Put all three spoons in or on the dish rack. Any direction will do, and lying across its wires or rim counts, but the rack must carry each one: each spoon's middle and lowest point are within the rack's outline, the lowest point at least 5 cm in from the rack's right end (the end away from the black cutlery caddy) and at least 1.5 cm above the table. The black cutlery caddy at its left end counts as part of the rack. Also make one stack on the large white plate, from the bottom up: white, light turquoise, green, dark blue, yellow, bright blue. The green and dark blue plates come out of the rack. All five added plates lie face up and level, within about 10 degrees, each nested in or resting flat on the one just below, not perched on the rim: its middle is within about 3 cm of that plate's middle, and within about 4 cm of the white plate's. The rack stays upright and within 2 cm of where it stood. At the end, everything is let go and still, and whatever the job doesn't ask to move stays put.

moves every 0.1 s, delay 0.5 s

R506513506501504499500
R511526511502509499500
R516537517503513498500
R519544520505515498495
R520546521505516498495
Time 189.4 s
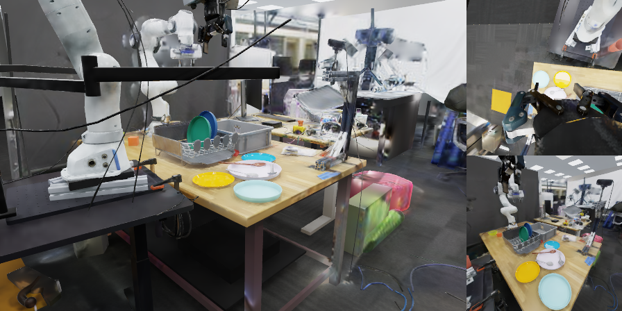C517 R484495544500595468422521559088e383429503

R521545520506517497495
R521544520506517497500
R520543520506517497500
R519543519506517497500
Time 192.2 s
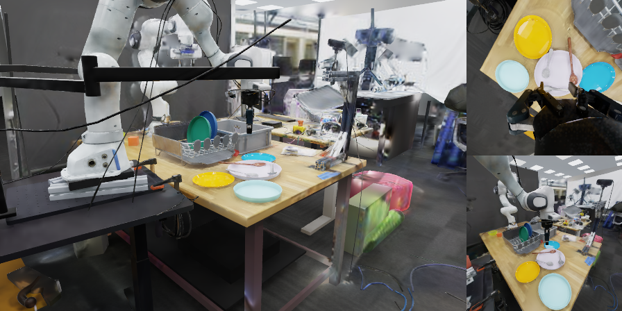C517 R518580580498600495509505599067e434445535

R510512510502506499500
R509511509502506499500
R509510509502506499500
R508510509502506499500
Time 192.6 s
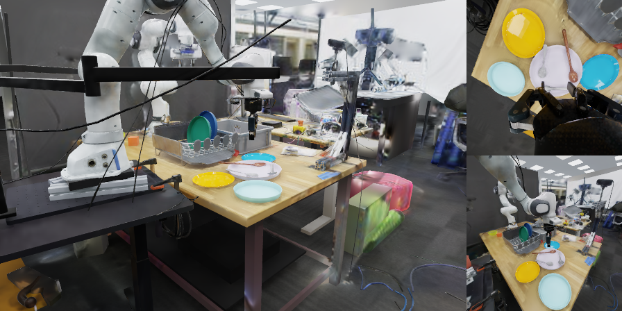C517 R521586582498600497516503599061e439450538

R508509508502505499500
R507507507501504499500
R506504506501503499500
R505502506501503499500
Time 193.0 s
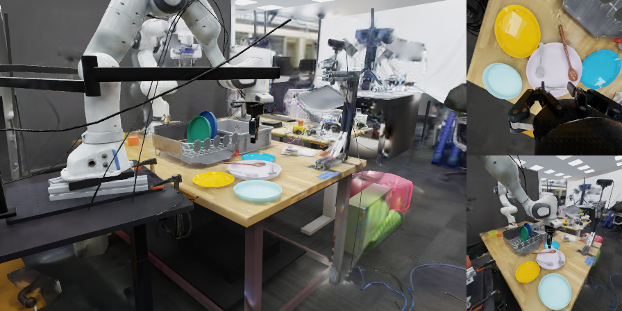C517 R522588584499600498520502598061e441452539

R504501505501503499500
R504500504501503499500
R504501504
R503501503
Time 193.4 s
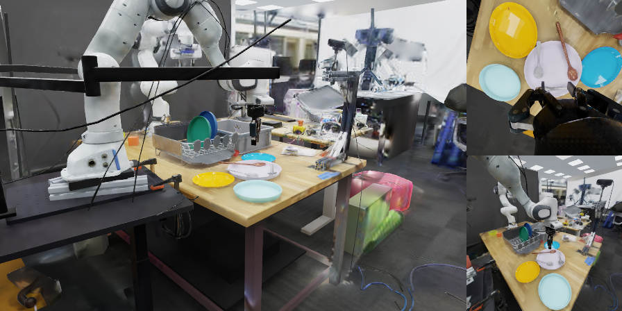C517 R523591585499600499522501597061e442454540

R502501502
hold
hold
hold
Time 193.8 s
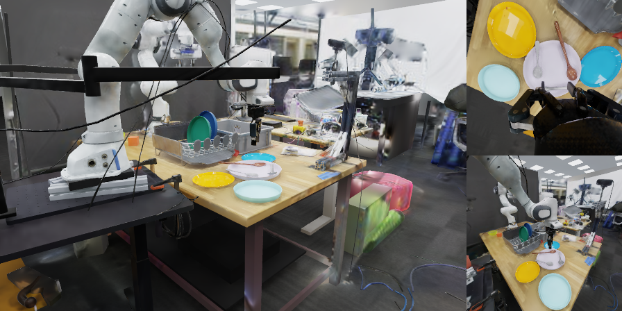C517 R524591585499600499523501597061e442454541

hold
hold
R492511493500500500483
R484521486500500500483
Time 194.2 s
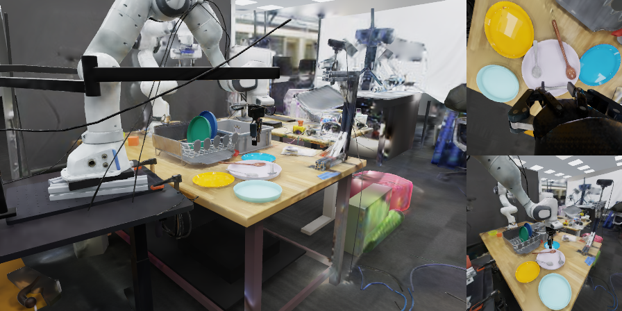C517 R524591586500600500525500597061e442454541

R477530480500500500486
R472535476500500500479
R470535475500500501483
R470532475501499501486
R474534478501499500488
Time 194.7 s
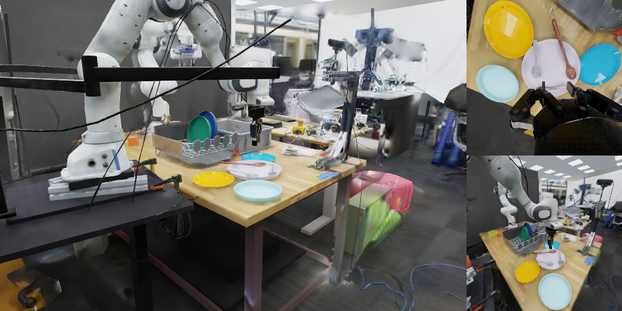C517 R524593585500600500525500597048e443455542

R477536480501498500491
R481531485501498501494
R487529490
R492527495502497501500
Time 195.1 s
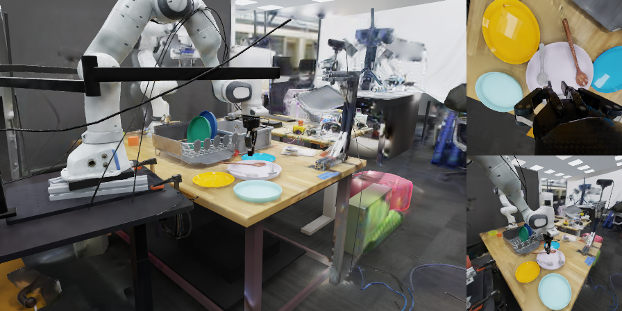C517 R517604579500600499527501596027e444457542

R495522499502497501500
R497519501502497501500
R498514503502497501500
R499510504502497501500
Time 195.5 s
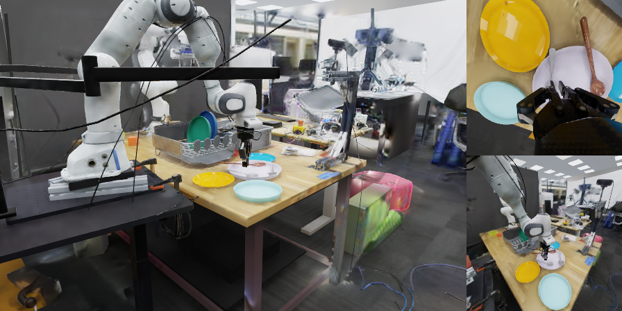C517 R512614574500600498528501596019e446460543

R499507504502497501500
R499505504502498501500
R499503504502498501500
R498502504502498501500
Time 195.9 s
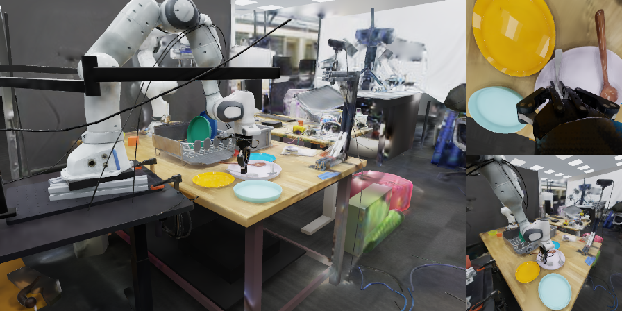C517 R511621572500600498528502596019e449464545

R498501504502497501500
R498501504502497501500
R498501504502497501481
R498501503502498501481
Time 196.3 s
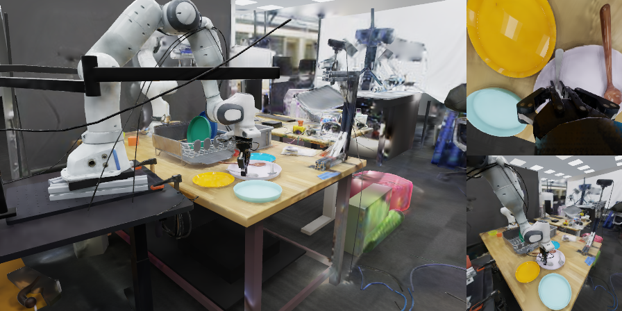C517 R511623573500600498528502596019e450466545

R498501501502499501484
R499501500501499500489
R499501499501500500489
R499501499500500500490
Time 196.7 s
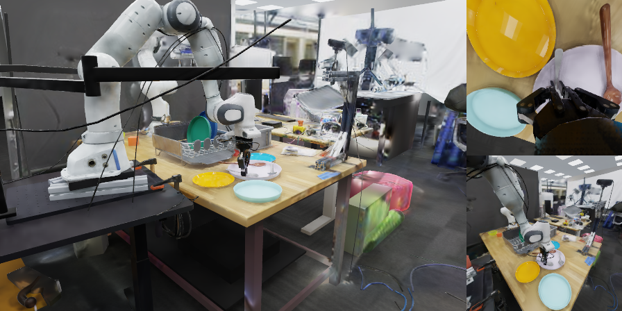C517 R511623573500600498527502596017e450466545

R498500499500500500491
R498500499500500500492
R498500498500500500493
R498500498500500500494
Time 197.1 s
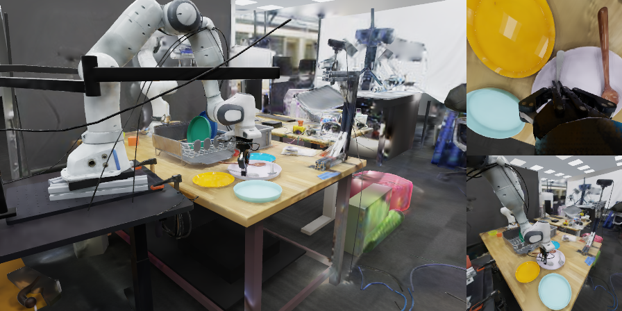C517 R511623574500600500526500597009e451466544

R498500498500500500495
R498500498500500500495
R498500498
R498500498
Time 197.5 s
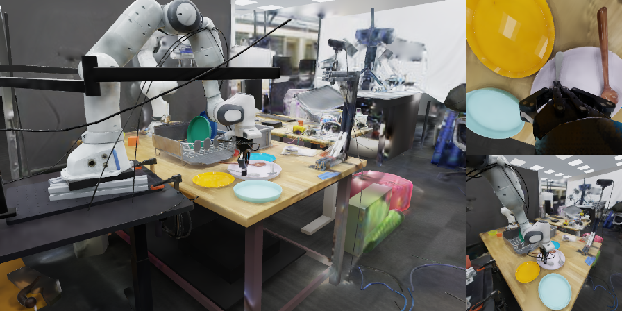C517 R511623574500600500526500597006e451466544

R498500498
R498500498
R498500498
R498500498
R498500498
R498500498
R498485498
R498470498
R498455498
R497443498
R495450497
R493463495
R492477493
R492487493498500502495
R494491494498500502495
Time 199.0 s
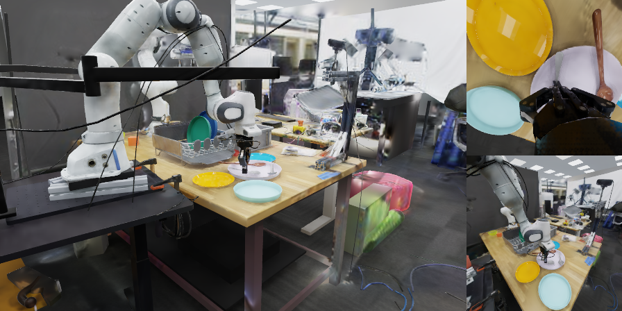C517 R512617575501600501526498597005e449463543

R496491496
R498491498
R499493500
R499497501
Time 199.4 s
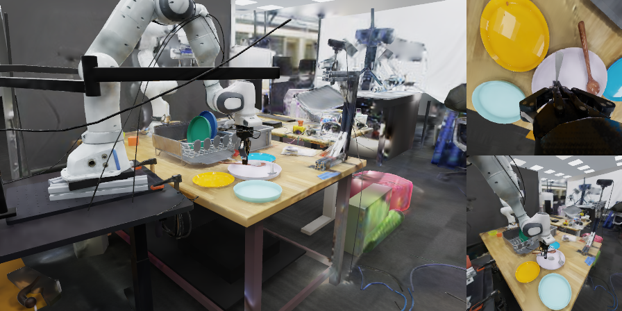C517 R512610575501600502526498596005e445457541

hold
hold
R501502500
R502502500
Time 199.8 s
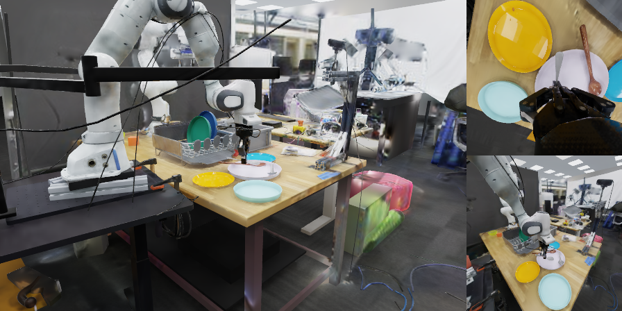C517 R511608573500600501527499596005e444456540

R502502500
R502502500
R502502500
R502502501
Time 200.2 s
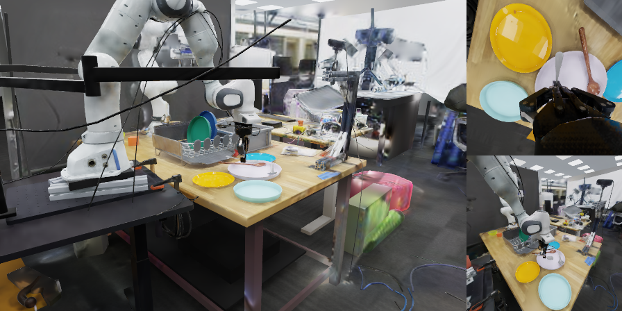C517 R510608574500600501526500597005e443455540

R502502501
R502502501
R502502501
R502502501
R502502501
R502501501
R502501501
R502501501
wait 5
R488488513500497500495
R475476527500493500495
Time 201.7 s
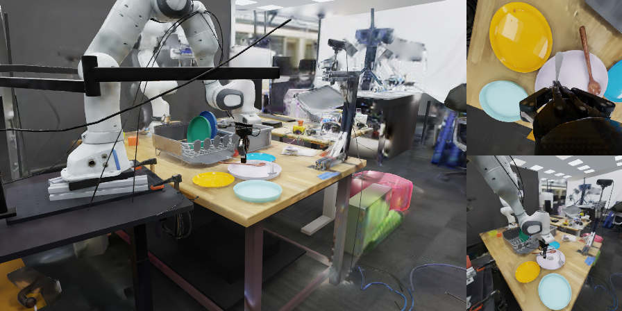C517 R511608574500600500526500597005e444455541

R463465539500491500495
R453456544500490501495
R447451542499490501495
R446450538499490501495
R449455530499491502495
R452461524499492502495
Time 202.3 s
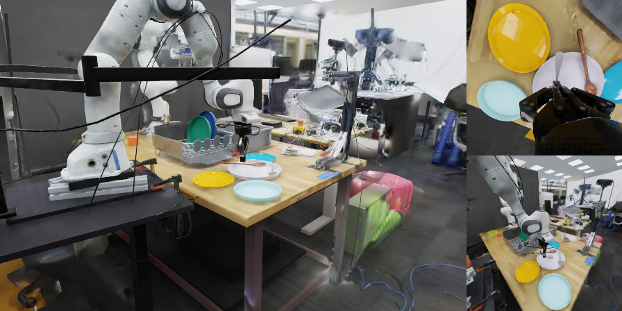C517 R508606580501600500521499598005e441454542

R457467518499493502495
R458471517499493501495
R457473517499493501495
R456475517499493501495
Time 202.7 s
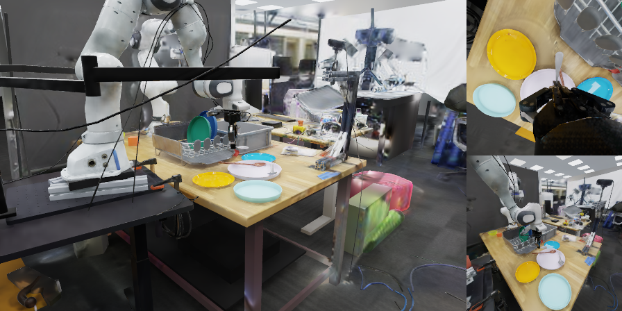C517 R496594595501600501511499599005e431447543

R454477517499492502495
R452479517499492502495
R453480516499492501495
R452484514498492500495
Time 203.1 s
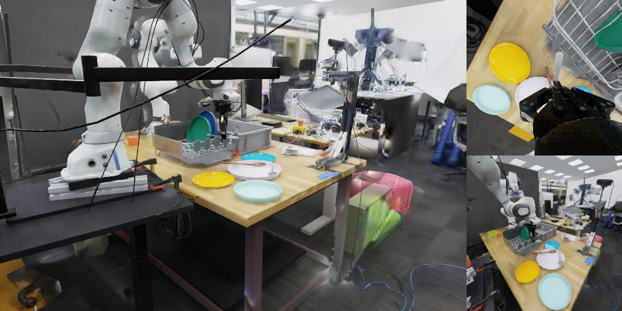C517 R485587604501600501503499600005e424443542

R451487513496491499495
R453489510496492499495
R464491505497494499495
R469493501497495500495
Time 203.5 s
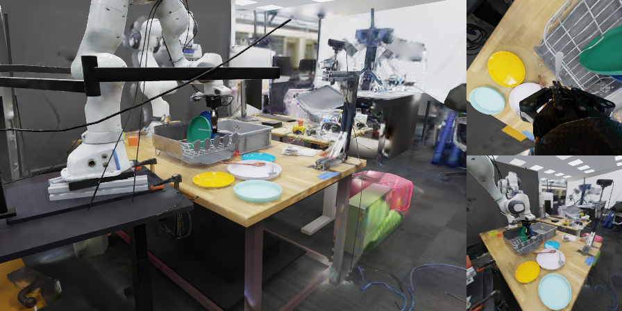C517 R474582612501600501495499600005e419440542

R473495497497495500495
R475496497497496499495
R476496497497496499495
R478495497497497500495
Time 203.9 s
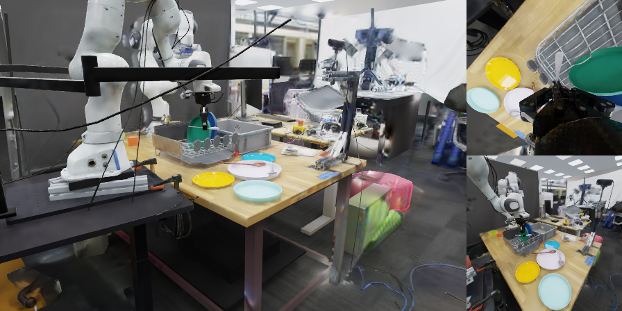C517 R462580618503600499487501599005e415439543

R480495496498497500495
R482495495498497500495
R484495494498498500495
R484495494498498500495
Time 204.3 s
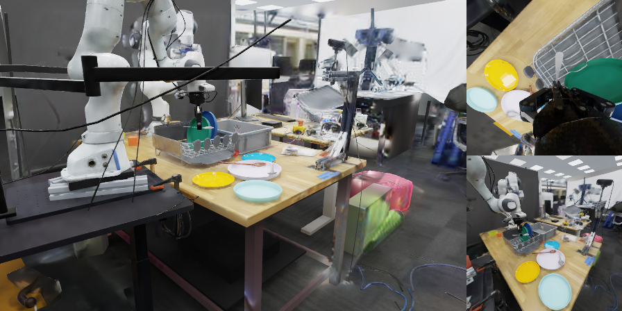C517 R456581620504600497483503598005e413439543

R484495495
R487494494
R489494493
R491494492
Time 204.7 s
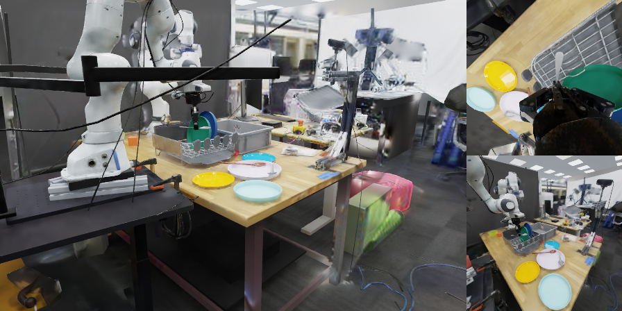C517 R453581621505600497480504598005e412439544

R492494491
R492494491
R493494493
R495495495
